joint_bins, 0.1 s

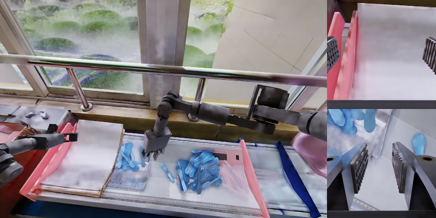R joints -27 100 35 -60 55 80 45, 424 55 82, 0 16 -99, 41 -90 -14, 26. L joints 90 87 -74 -122 8 73 -37, 479 440 160, 72 1 -69, 0 -100 -1, 81. Torso joints 144. Base. Camera 58 4 747, 72 1 -69, 4 -100 3

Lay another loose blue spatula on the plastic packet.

128 125 125 121 127 129 127 87 128 128 128 128 128 128 128 255 128 128 128 128
